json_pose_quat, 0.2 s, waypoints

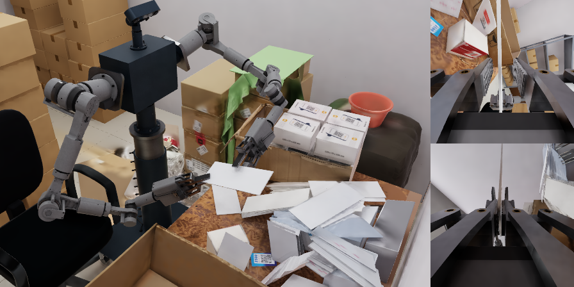R 425 -202 191, 78 45 45, 33 32 -89, 3. L 525 -152 251, 0 -94 -33, -34 -31 89, 30. Camera 1065 -1094 1091, -46 68 -56, 83 56 0
{"right": {"position": [0.425, -0.202, 0.191], "rotation": [0.759, -0.439, 0.290, -0.383], "gripper": 0.003}, "left": {"position": [0.525, -0.152, 0.251], "rotation": [0.569, 0.804, -0.138, 0.101], "gripper": 0.030}}

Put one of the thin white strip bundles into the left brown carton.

{"right": {"rotation": [0.759, -0.442, 0.288, -0.381], "gripper": 0.000}, "left": {"position": [0.525, -0.155, 0.249], "rotation": [0.570, 0.803, -0.141, 0.099], "gripper": 0.029}}
